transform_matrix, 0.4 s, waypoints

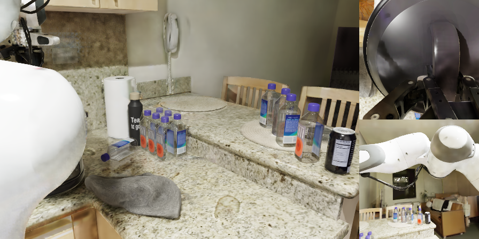R 468 536 287, 1 0 -100, 21 98 0, 29. Camera -83 -279 495, 84 46 -29, 48 -88 0
matrix: -0.979 0.206 0.011 0.468 0.206 0.979 -0.004 0.536 -0.012 -0.001 -1.000 0.287; gripper: 0.029

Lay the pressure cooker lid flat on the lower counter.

matrix: -0.980 0.199 0.002 0.467 0.199 0.980 0.001 0.512 -0.002 0.001 -1.000 0.339; gripper: 0.000
